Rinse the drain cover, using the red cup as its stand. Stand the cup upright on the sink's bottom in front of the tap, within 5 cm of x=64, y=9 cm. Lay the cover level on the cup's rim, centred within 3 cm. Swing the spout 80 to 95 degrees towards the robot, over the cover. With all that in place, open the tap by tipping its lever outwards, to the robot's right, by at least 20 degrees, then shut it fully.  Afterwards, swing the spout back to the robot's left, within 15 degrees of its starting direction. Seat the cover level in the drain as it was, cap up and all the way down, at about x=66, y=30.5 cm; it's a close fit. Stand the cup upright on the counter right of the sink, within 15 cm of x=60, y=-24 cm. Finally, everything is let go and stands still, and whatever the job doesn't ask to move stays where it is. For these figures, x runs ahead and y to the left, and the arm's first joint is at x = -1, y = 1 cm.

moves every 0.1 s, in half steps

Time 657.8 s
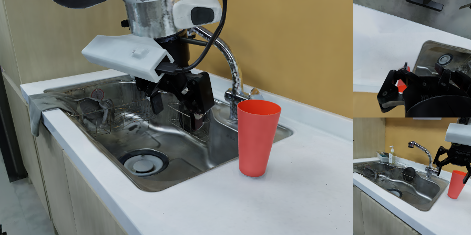C524 R502558376515596522425497567087e389451325

R514494513497502501495
R529488526494504503495
R551478544488508505487
R567472555484512507491
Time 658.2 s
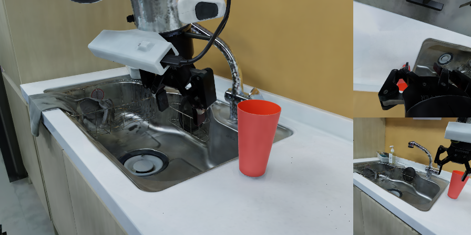C524 R505556379515597520426497568077e391452328

R564478549484510507493
R570480550483512506490
R575482551480514507490
R575480551480514507492
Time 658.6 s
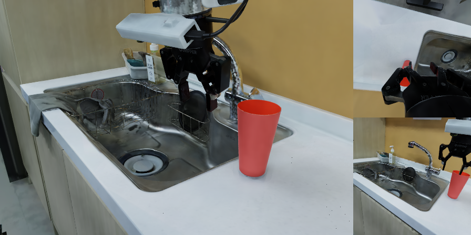C524 R513553387513598513430500571063e399453335

R580480558479514508491
R585482561479514508491
R584484558479514508492
R582490555480514507494
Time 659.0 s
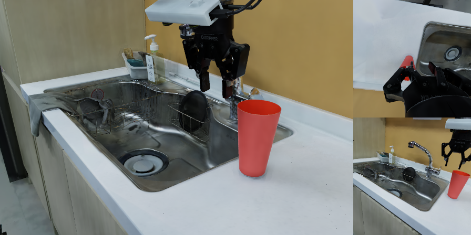C524 R522550396510599505433503575054e409457345

R574494548481514505494
R566496541484512504494
R557494533485510503500
R542494522487508502500
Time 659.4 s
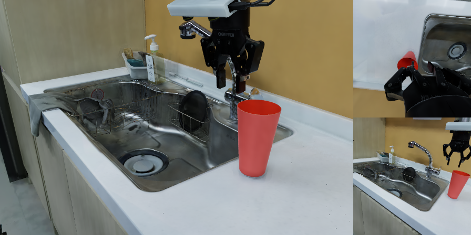C524 R530551402508600499436506577048e417462353

R536492518489508503500
R529492514489506503500
R527492513490506501500
R525492512490506501500
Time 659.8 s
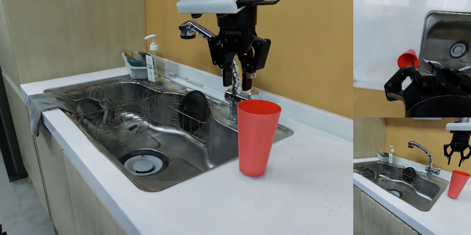C524 R533550404507600496437508578048e421465356

R525494512492506502500
R522494513492506502500
R522494510493506500500
R517494507493506500500
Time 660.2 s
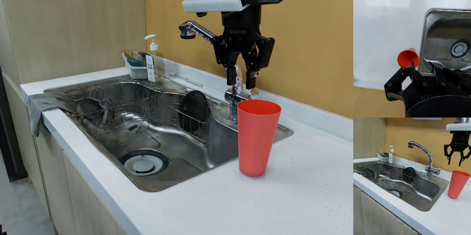C524 R536550406507600494438509578048e424467359

R512494503495506501500
R507494500495504501500
R505494499496504500500
R506494497496504500500
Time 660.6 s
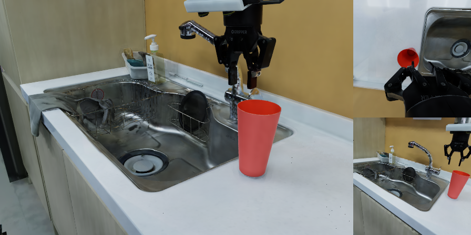C524 R536550407506600493438509578048e425468359

R505494496
R504494498
R504496498
hold
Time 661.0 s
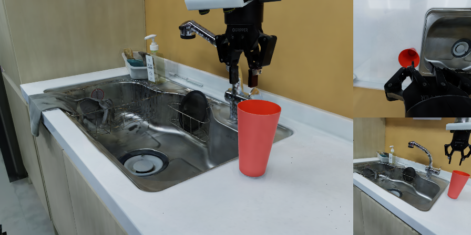C524 R537550406506599492440510579048e425469360

hold
hold
hold
R501522498
R504542498
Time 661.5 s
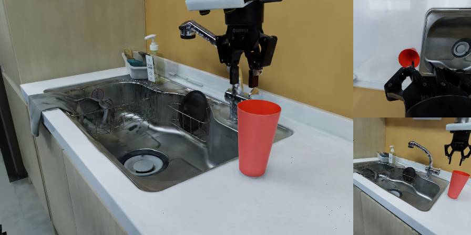C524 R537550406506599491440511579048e426469360

R504544498
R505548496
R506546497
R505542496
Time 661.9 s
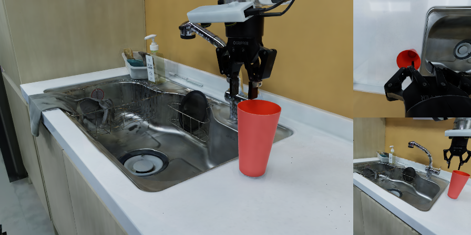C524 R537557406505599489440511579048e427471362

R505536496505500496500
R502528497505500496500
R502524497506500497500
R502522497506500497500
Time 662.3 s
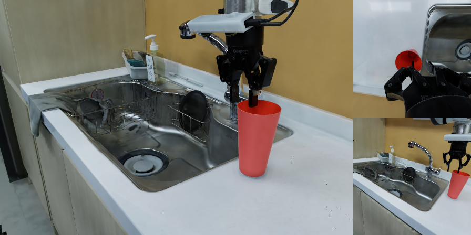C524 R538560406505599489440512579048e428472362

R501524498506500497500
R501526498506500497500
R500524500506500497500
R500518500506500497460
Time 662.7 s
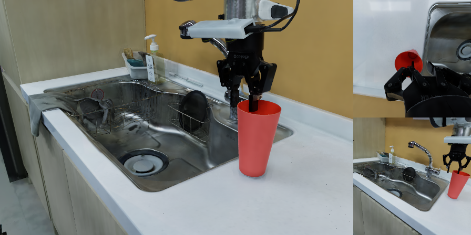C524 R538563405505599489440512579047e428472362

R500512500506500497460
R499508502506500497460
R499506502506500497463
R497506501505500499473
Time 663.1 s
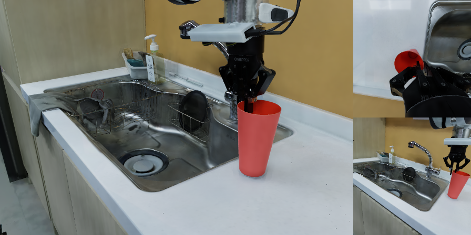C524 R539564405506599490440512579013e428472362

R495502501504500500483
R493498500504500500492
R493494500
R493494500
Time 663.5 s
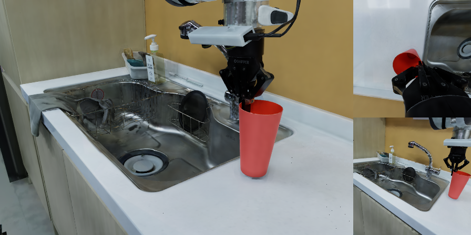C524 R538565405506599491441511580004e428472362

R495494501
R497496501
hold
hold
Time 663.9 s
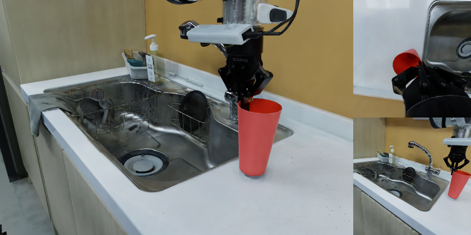C524 R538564405506599492441510580004e427471361

hold
hold
hold
hold
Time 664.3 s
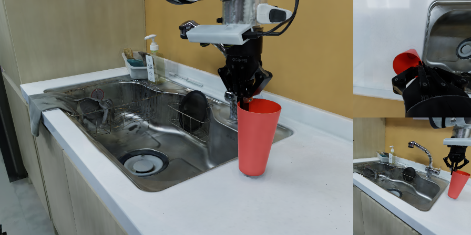C524 R538564405506599492440510579004e427471361

hold
R501478503
R499456506
R478434526
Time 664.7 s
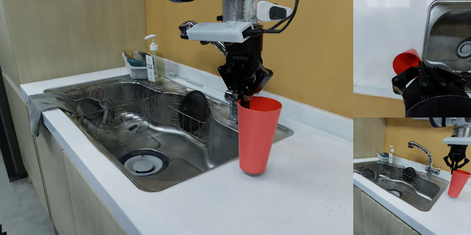C524 R538562406507599493440510579004e426470361

R455420545
R434436561
R426458568495504501496
R424480567494506503496
